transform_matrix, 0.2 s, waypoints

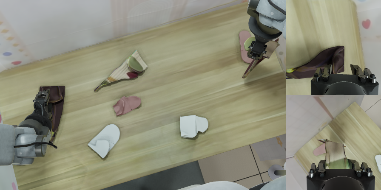R 381 -412 286, 3 -17 -98, -78 61 -13, 57. L 465 211 55, 59 -15 -79, 77 -20 61, 51. Camera 143 -17 1210, 21 -6 -98, -28 -96 0
right matrix: -0.622 -0.782 0.035 0.381 -0.775 0.609 -0.171 -0.412 0.113 -0.133 -0.985 0.286; gripper: 0.057
left matrix: 0.248 0.768 0.590 0.465 0.969 -0.198 -0.150 0.211 0.001 0.609 -0.793 0.055; gripper: 0.051

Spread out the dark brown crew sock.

right matrix: -0.547 -0.837 0.001 0.326 -0.824 0.537 -0.181 -0.454 0.151 -0.100 -0.983 0.279; gripper: 0.017
left matrix: 0.248 0.768 0.590 0.465 0.969 -0.197 -0.150 0.211 0.001 0.609 -0.793 0.055; gripper: 0.050
